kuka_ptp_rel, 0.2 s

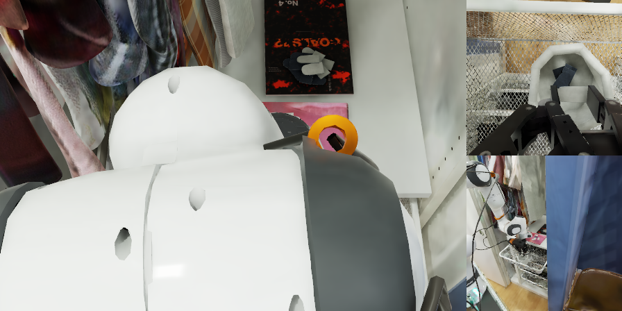R joints 34 32 -16 -139 21 160 -19, 409 104 -59, -15 -5 -99, -33 94 0, 35. Camera 149 61 869, 41 15 -90, 31 -95 -2

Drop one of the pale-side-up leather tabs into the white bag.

PTP_REL {A1 -0.17, A2 -0.14, A3 0.09, A4 -0.14, A5 -0.02, A6 0.01, A7 -0.23}
GRIP(4.9)
